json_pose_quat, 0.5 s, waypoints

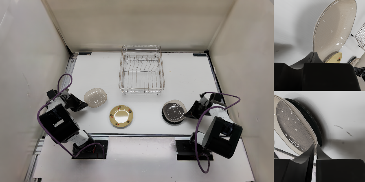R 189 -291 41, 39 43 -81, -31 -77 -56, 3. L 255 364 62, 56 -36 -75, 50 -58 65, 3. Camera -168 19 952, 51 1 -86, 0 -100 -1
{"right": {"position": [0.189, -0.291, 0.041], "rotation": [0.267, -0.929, 0.208, -0.151], "gripper": 0.003}, "left": {"position": [0.255, 0.364, 0.062], "rotation": [0.290, 0.866, 0.354, 0.203], "gripper": 0.003}}

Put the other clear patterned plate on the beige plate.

{"right": {"position": [0.179, -0.283, 0.039], "rotation": [0.279, -0.927, 0.215, -0.131], "gripper": 0.000}, "left": {"position": [0.262, 0.356, 0.079], "rotation": [0.319, 0.854, 0.353, 0.212], "gripper": 0.000}}
